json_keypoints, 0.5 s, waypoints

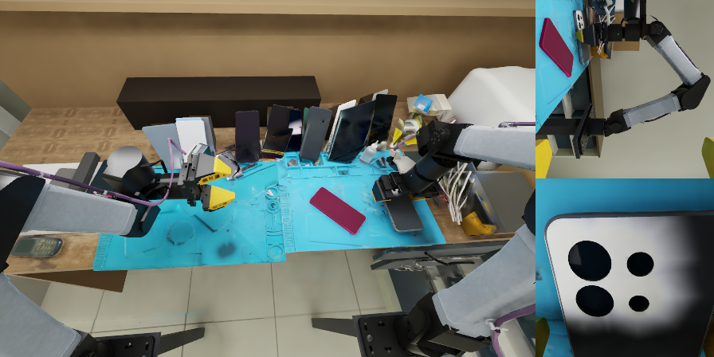R 318 -406 13, 0 4 -100, 1 -100 -4, 92. L 299 57 155, -1 -100 0, 2 0 100, 92. Camera 55 2 565, 53 -7 -85, -7 -100 4
{"right": {"points": [317.4, -410.8, 132.4, 317.3, -350.1, 14.7, 317.9, -462.3, 10.4]}, "left": {"points": [300.0, 176.6, 155.4, 300.5, 56.4, 211.2, 298.3, 56.8, 98.8]}}

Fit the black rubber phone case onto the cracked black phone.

{"right": {"points": [284.1, -411.8, 135.2, 282.4, -355.7, 15.1, 283.3, -468.3, 15.3]}, "left": {"points": [298.9, 176.5, 156.4, 300.8, 55.9, 211.4, 298.2, 57.2, 98.4]}}
